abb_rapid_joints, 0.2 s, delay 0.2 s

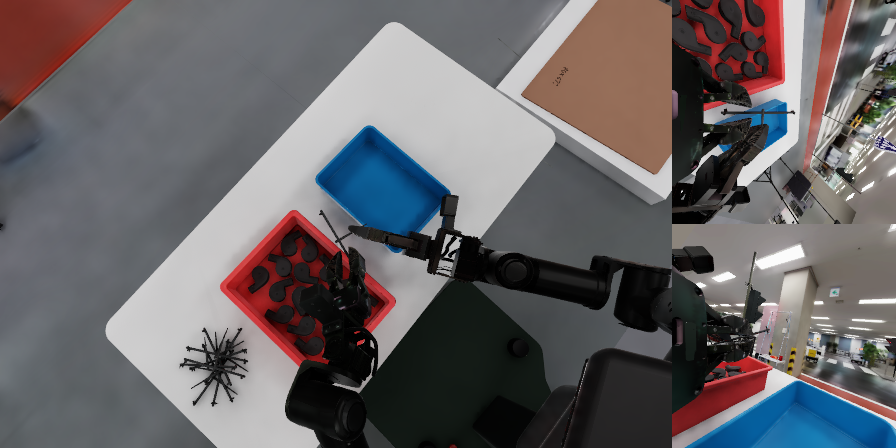R joints 5 -20 24 -108 -94 -2 1, 517 -54 189, 89 45 2, 10 -16 -98, 3. L joints -20 23 -18 -115 76 62 26, 497 -3 176, 57 -61 -55, -43 -79 44, 23. Camera 401 112 1098, 16 -16 -97, -75 -66 -2
T_ROB_R: MoveAbsJ [4.9,-20.2,24.1,-107.9,-93.5,-1.9,1.4], vmax, fine, tool0;
T_ROB_R: g_MoveTo 3.2;
T_ROB_L: MoveAbsJ [-19.9,22.5,-18.1,-115.0,75.9,62.2,26.5], vmax, fine, tool0;
T_ROB_L: g_MoveTo 22.9;

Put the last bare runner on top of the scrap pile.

T_ROB_R: g_MoveTo 0.0;
T_ROB_L: MoveAbsJ [-19.6,22.6,-18.2,-115.1,75.3,61.6,25.7], vmax, fine, tool0;
T_ROB_L: g_MoveTo 0.0;
